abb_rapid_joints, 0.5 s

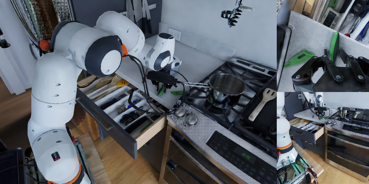R joints 5 19 14 -113 -4 137 -18, 595 213 13, 6 5 -100, -62 78 0, 40. Camera 77 -434 720, 37 65 -66, 87 -49 -1
MoveAbsJ [5.4,18.7,14.4,-112.6,-3.6,136.9,-18.1], vmax, fine, tool0;
g_MoveTo 39.9;

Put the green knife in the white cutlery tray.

MoveAbsJ [5.4,18.7,14.4,-112.6,-3.7,136.9,-18.1], vmax, fine, tool0;
g_MoveTo 0.0;
